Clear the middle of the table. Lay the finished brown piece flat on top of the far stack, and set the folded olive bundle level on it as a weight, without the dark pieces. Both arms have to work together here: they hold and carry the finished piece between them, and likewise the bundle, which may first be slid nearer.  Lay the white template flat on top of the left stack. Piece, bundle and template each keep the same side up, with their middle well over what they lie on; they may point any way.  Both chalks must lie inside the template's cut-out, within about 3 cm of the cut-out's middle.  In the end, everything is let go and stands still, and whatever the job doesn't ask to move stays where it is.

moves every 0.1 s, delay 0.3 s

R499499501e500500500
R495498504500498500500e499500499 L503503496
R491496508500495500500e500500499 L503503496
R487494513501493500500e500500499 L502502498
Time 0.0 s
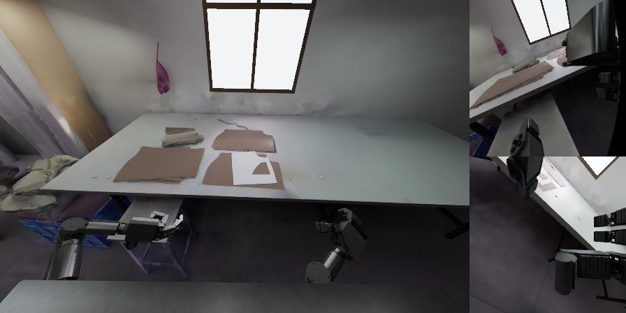C538 R611669336483568571402494483124e606635233 L408674345471548583595506530129e389630256 E500537

R484491516501492500500e498500499 L502502498
R481489517501490500500e499500498 L502502498
R477486520501488499500e499500498 L501501499
R475484521501487498500e499500498
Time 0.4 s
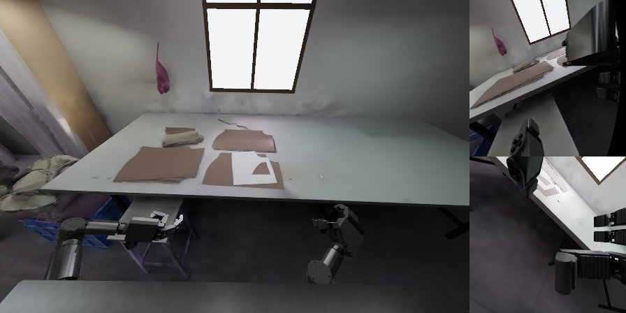C538 R608667341478567571403494476124e606635233 L408674346471547583595506530129e389630256 E500537

R472481520502486498500e499500498
R470479519502485497500e498500498
R469478518502484495500e498500498
R468477516502484494500e498500498
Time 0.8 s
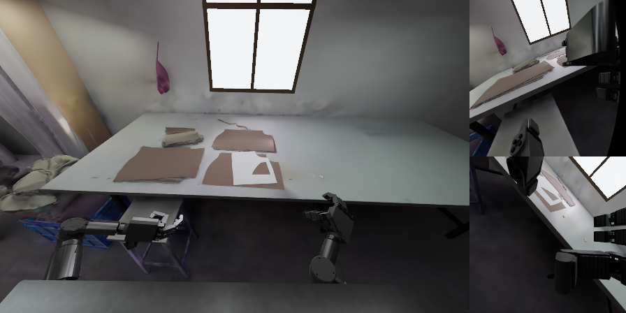C538 R599660350466566567409496458124e605635233 L408674345471548583595506530129e389630256 E500537

R467477514502483494500e498500498
R467477511502483492500e498500498
R468477507502483491500e498500498
R469479504502483490500e498500498
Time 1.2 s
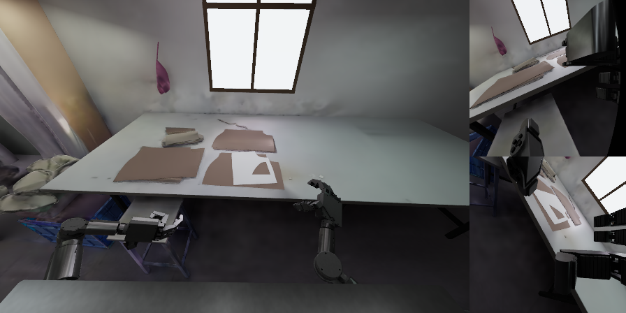C538 R585650358456567560422504438124e605635232 L408674345471548583595506530129e389630256 E500537

R471482501501484489500e498500498
R473485498501485488500e498500498
R476487495501485487500e498500498
R480491493500486486500e498500498
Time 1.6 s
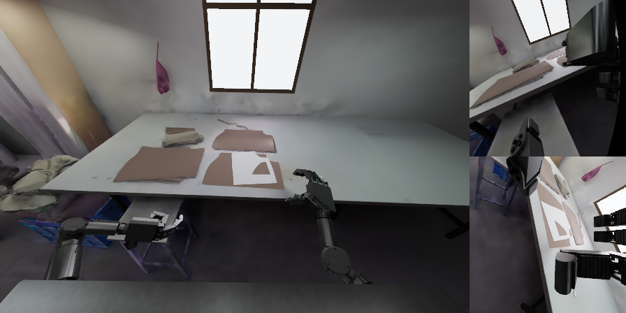C538 R572640361451572550442516420124e604635231 L408674345471548583595506530129e389630256 E500537

R483494492500487486500e498500498
R486498490499488486500e498500498
R489501489499490486500e498500498
R491502488499490487500e498500498
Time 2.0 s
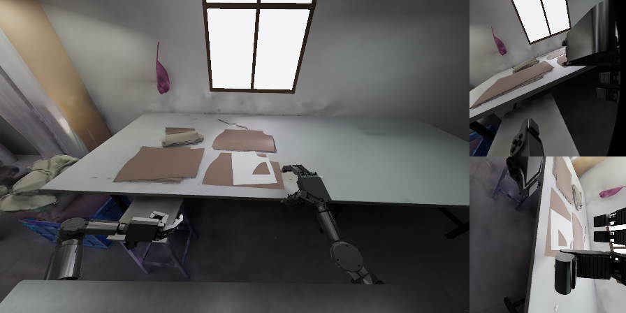C538 R562634359457580541465526410124e604634231 L408674345471548583595506530129e389630256 E500537

R495504488498491486500e498500498
R497506488497492488500e497500498
R502508490499494487500e498500498
R502507489498494490500e499500498
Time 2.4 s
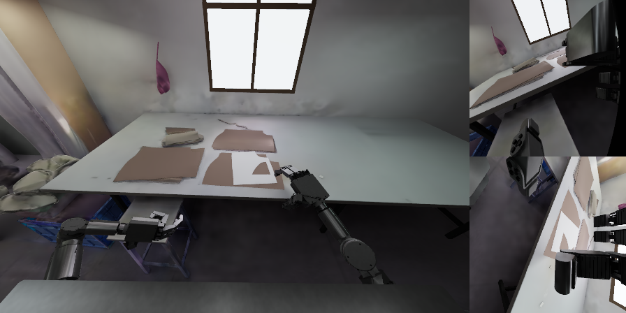C538 R559635356468588535483530406124e603634230 L408674345471548583595506530129e389630256 E500537

R502506490497495491500e499500498
R503506491498496492500e498500499
R503506493499497493500e498500498
R502504495499498496500e499500499
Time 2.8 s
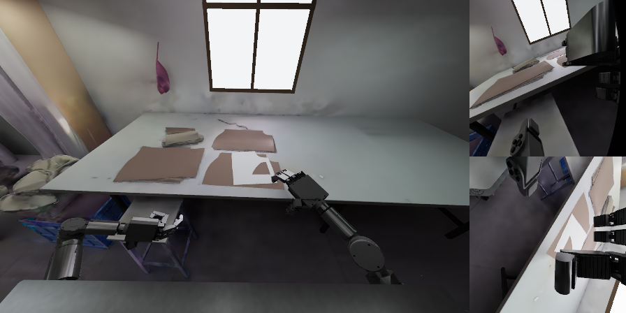C538 R559637351480594528498529404124e603634230 L408674345471548583595506530129e389630256 E500537

R502503497e500500499
R500502498e500500499
hold
hold
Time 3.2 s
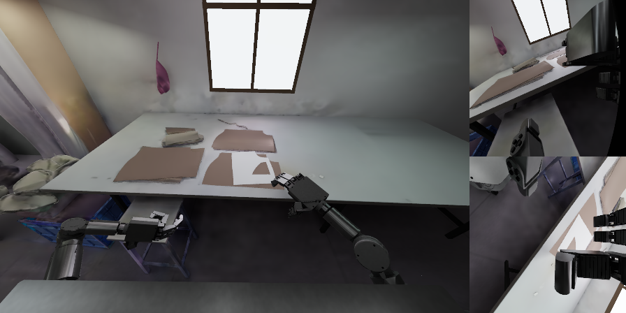C538 R560639348488596526505526404124e602634229 L408674345471548583595506530129e389630256 E500537

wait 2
L503500502e502500500
L509498507501497497500e506500501
L517496514501494494500e511501501
L525494521501492492500e515500503
L531491527501490490500e520500504
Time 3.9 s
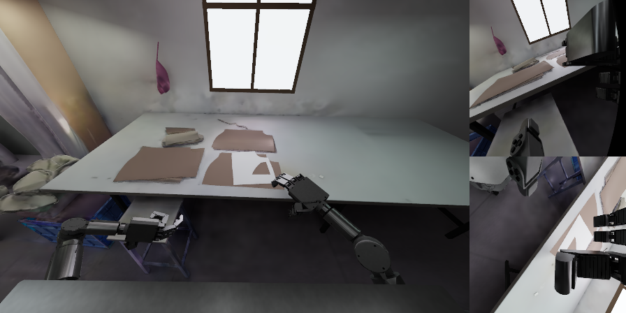C538 R560639348488596525505526404124e602634229 L409674346471548583595505531129e389630256 E500537

L536489530501488488500e524499504
L541486533500486486500e527498504
L545483534498485483500e530497505
L548480533497484481500e532495505
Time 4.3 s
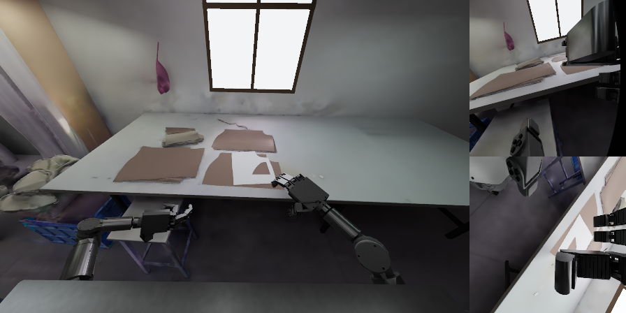C538 R560639348488596525505526404124e602634229 L420672356466551579590492544129e397630258 E500537

L549478531495484480500e533493504
L550478528493484479500e534491505
L551477524491485479500e534489504
L551478520489486479500e533487504
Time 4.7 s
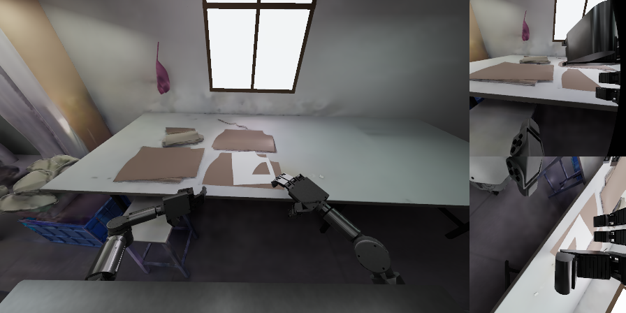C538 R560639348488596525505526404124e602634229 L440664370464564568572473564129e410629260 E500537

L550479516488487479500e532486504
L550480510488489479500e530485503
L548481506487491481500e527485502
L545483502487492483500e524485502
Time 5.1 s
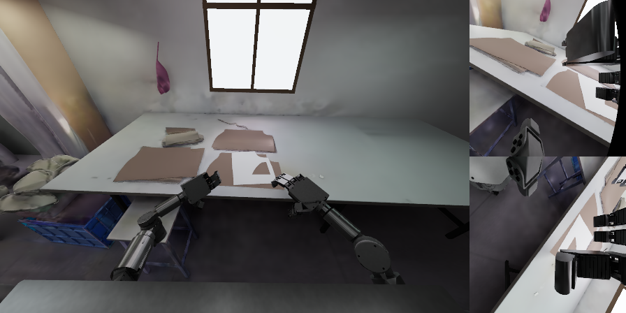C538 R560639348488596525505526404124e602634229 L462655379475583549544465583129e424624261 E500537

L541484499488493485500e521486501
L537486497489495487500e518487501
L530489497491497491500e514489501
L521492497494498493500e510492501
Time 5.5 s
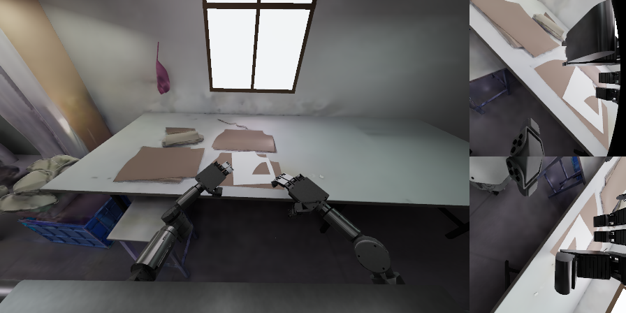C538 R560639348488596525505526404124e602634229 L482648381495596529523473594129e435618262 E500537

L512495498497499496500e506496500
L504499499e502498500
hold
hold
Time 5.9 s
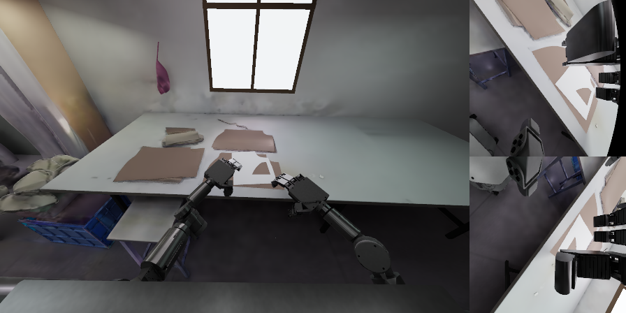C538 R560639348488596525505526404124e602634229 L493644380507598517516482597129e441614262 E500537

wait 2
R500506500e498507501 L500507500e501507500
R500514500e498514501 L500514500e501514500
R500518500e499517501 L500518500e500517500
R500517500e500517501 L500517500e500517500
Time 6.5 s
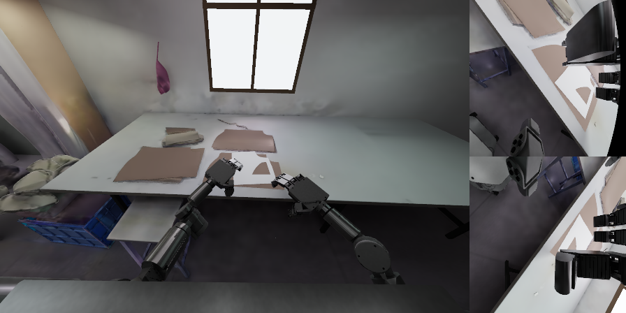C538 R560639348488596525505526404124e602635229 L494643380507598517516482597129e441614262 E500537

R500517500e500518501 L500517500e500518500
R500518500e500518501 L500518500e500518500
R500518500e500517501 L500518500e500517500
R500517500e500517501 L500517500e500517500
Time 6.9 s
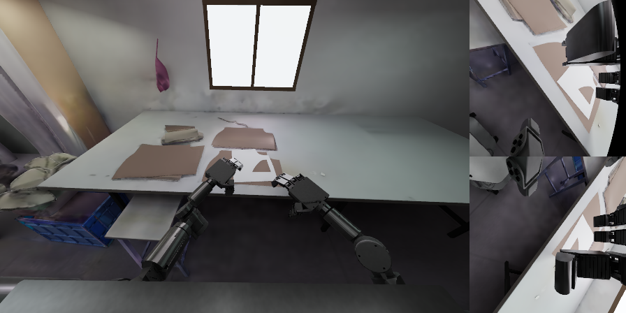C538 R560639348488596526505526404124e602634229 L494643380507598517516482597129e442613262 E500537

R500517500e500518501 L500517500e500518500
R500518500e500518501 L500518500e500518500
R500518500e500518501 L500518500e500518500
R500518500e500517501 L500518500e500517500
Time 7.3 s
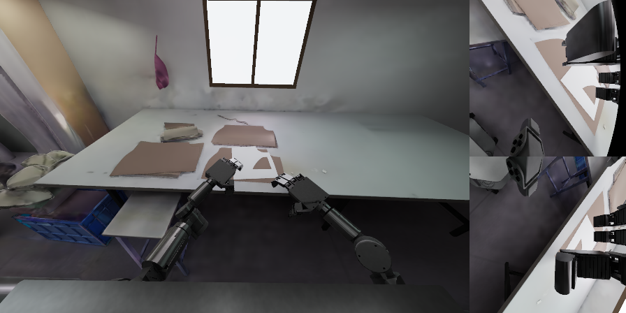C538 R560639348488596526505526404124e602634229 L495643380507598517516482597129e442613262 E500537

R500518500e500517501 L500518500e500517500
R499517500e500517501 L500517500e500518500
R500511500e500512501 L500511500e500512500
R500506500e500506501 L500505500e500506500
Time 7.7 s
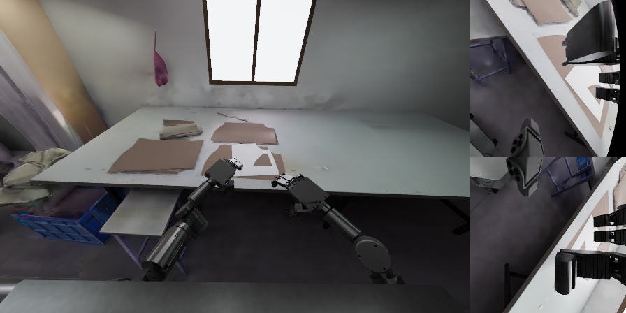C538 R560639348488596526505526404124e602634229 L494643380507598517516482597129e442613262 E500537

R500503500e500504501 L500503500e500503500
R500503500e500505502 L500503500e501504500
R500503500e500506502 L500503500e501505499
R500503500e499504501 L500504500e500504500
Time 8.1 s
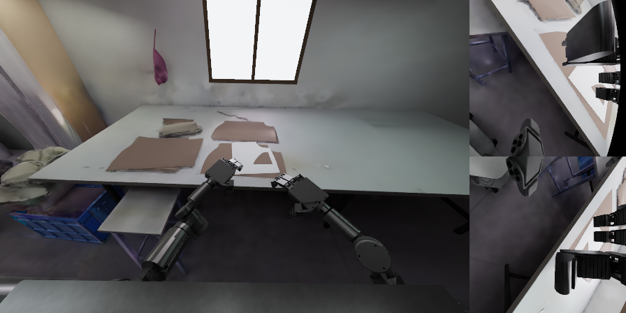C538 R560640348488596525505526404124e602634229 L494644380508598516516483597129e442613262 E500537

R500503500e499503501 L500503500e500503500
R500503500e500504502 L500503500e501504500
R500503500e500505502 L500502500e501505499
R500503500e500506502 L500502500e501506499
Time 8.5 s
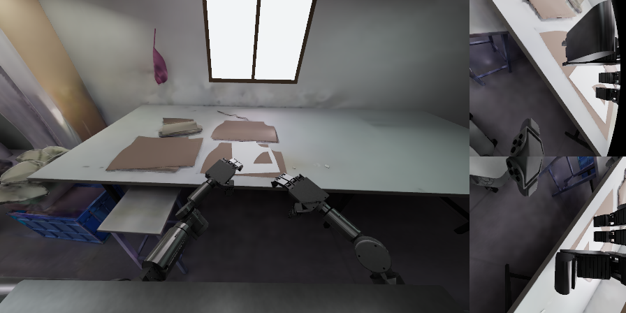C538 R560640348488596526505526404124e602634229 L494644380508598516516483597129e442613262 E500537

R500503500e500505501 L499504500e500504500
R500503500e500503501 L500503500e500503500
R500503500e500504502 L500503500e501504500
R499503500e500506502 L500503500e501505499
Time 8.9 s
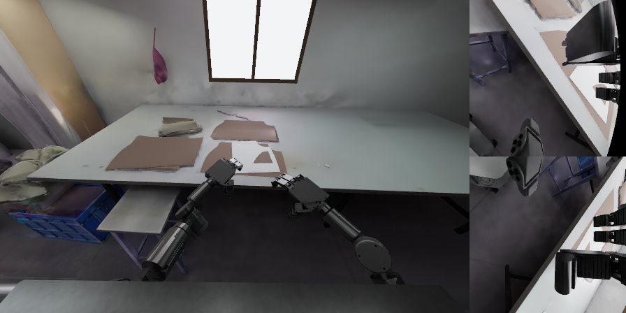C538 R560640348488596525505526404124e602634229 L494643380508598516516483597129e441613262 E500537

R500503500e500507502 L500502500e501506499
R501504500e500504501 L500504500e500504500
R500503500e500503501 L500503500e500503500
R500502500e500504502 L500502500e501503500
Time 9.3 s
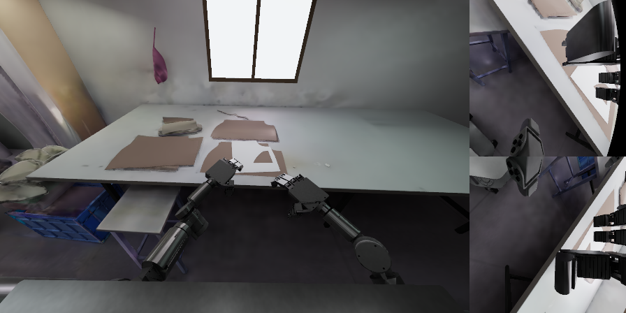C538 R560640347488596525505526404124e602634229 L495644380507598516516483597129e441613262 E500537

Re500504502 Le501503500
Re500504502 Le501503500
Re500504502 Le501503499
Re500504502 Le502503499
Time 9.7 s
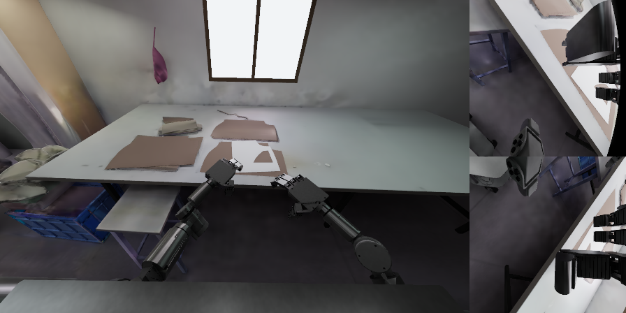C538 R560640347488596525505526404124e602634229 L494644380508598516516483597129e441613262 E500537

Re500504502 Le502503499
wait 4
B505499500
B509497500
B514496500
B517494500
B519493500
B519492501
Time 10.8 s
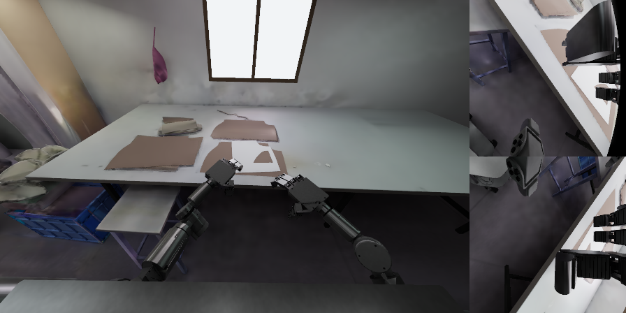C538 R560640347488596525505526404124e602634229 L494644380508598516516483597129e441613262 E500537

B519492500
B519492500
B519493500
B519493500
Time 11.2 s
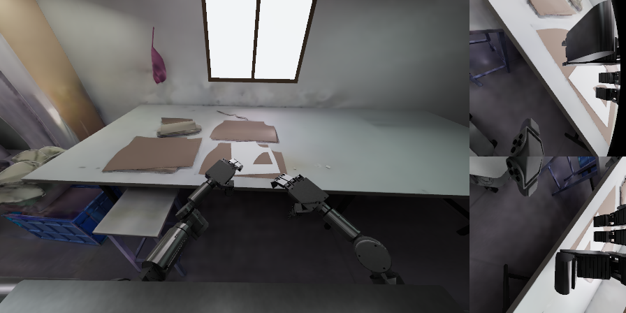C538 R560640347488596525505526404124e602634229 L494644380508598516516483597129e441613262 E500537

B519493500
B518492500
B518492500
B518492500
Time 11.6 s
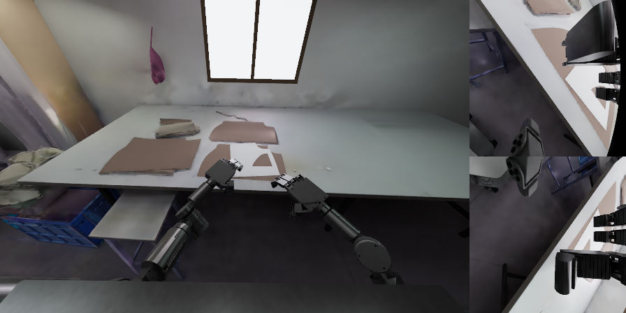C538 R560640347488596525505526404124e602634229 L494644380508598516516483597129e441613262 E500537

B519493500
B519493500
B519493500
B519492500
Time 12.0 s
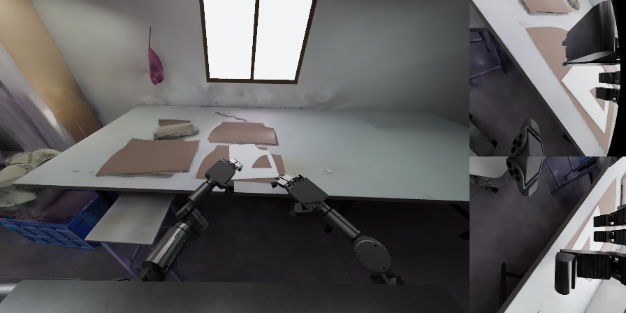C538 R560640347488596525505526404124e602634229 L494644380508598516516483597129e441613262 E500537

B519492500
B519492500
B519492500
B518493501
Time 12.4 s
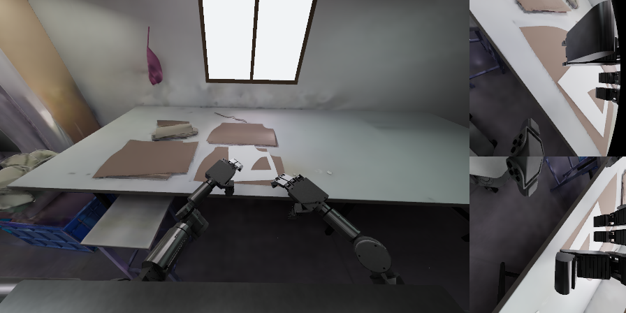C538 R560640347488596525505526404124e602634229 L494644380508598516516483597129e441613262 E500537

B518493501
B518493500
B519492500
B519492500
